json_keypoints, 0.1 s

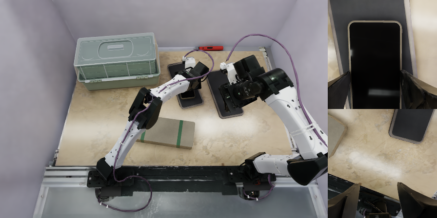R 218 -206 255, 38 17 -91, 42 -91 0, 59. L 464 -60 39, 67 7 -74, 10 -99 0, 76. Camera -177 51 966, 48 1 -88, -3 -100 -3
{"right": {"points": [172.3, -226.9, 363.8, 201.3, -170.4, 254.6, 234.4, -242.0, 254.9]}, "left": {"points": [383.5, -68.7, 127.7, 469.3, -107.5, 39.3, 459.3, -12.4, 39.6]}}

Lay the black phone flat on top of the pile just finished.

{"right": {"points": [172.1, -227.0, 364.0, 201.0, -170.1, 254.8, 234.5, -242.4, 255.1]}, "left": {"points": [383.1, -69.5, 115.7, 465.8, -87.5, 26.4, 460.2, -33.1, 26.9]}}
